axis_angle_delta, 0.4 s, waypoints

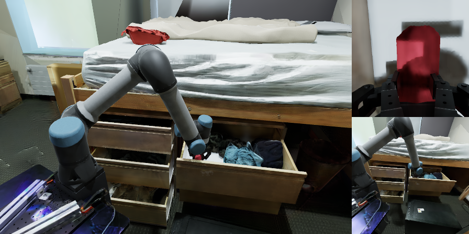R 545 -288 618, 5 12 -99, 35 -93 -10, 36. Camera -354 -686 1432, 75 46 -48, 52 -85 0

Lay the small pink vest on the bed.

position: 5.4 -2.0 14.0; rotation: 0.04 -0.18 -0.98 28.1; gripper: 0.0
